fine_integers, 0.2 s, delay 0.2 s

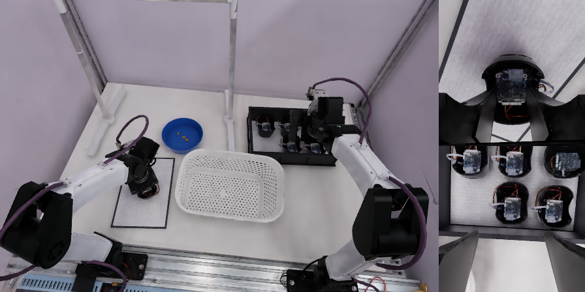R 433 -250 167, 72 9 -69, 12 -99 0, 78. L 247 267 47, 37 24 -90, 55 -83 0, 35. Camera -128 1 874, 56 3 -83, 9 -100 3
43253,-24993,16665,-28401,-1783,-12129,7756,24742,26749,4674,-28167,-8529,-6506,3487

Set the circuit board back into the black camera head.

43252,-24995,16694,-28406,-1780,-12122,7662,25085,26730,4881,-28214,-8456,-6533,2256
